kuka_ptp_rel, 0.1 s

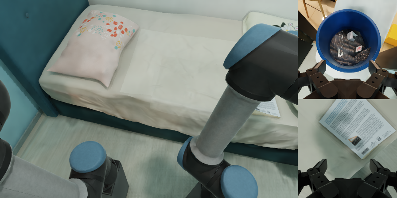R joints -213 -76 108 -122 -90 14, 525 -425 137, 0 0 -100, -73 -69 0, 85. L joints -80 -77 72 -110 -84 -12, -266 897 442, -16 39 -91, 92 38 0, 85. Camera -194 1 864, 59 11 -80, 19 -98 0

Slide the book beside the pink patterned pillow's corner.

R: PTP_REL {A1 -0.24, A2 -0.02, A3 -0.19, A4 0.24, A5 0.00, A6 -0.73}
R: GRIP(84.9)
L: GRIP(85.0)
